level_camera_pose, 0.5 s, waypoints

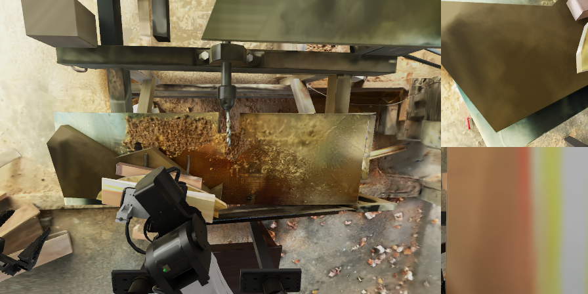R -148 486 -219, -49 85 -17, 17 29 94, 67. L -451 448 -261, 30 81 51, 87 -1 -50, 93. Camera 637, 1 99 -17, 100 -1 0
R463621195451585483517529594067 L387612185530581551587499450093

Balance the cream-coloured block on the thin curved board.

R459629195448582476514536592045 L387612185529582550587499451094
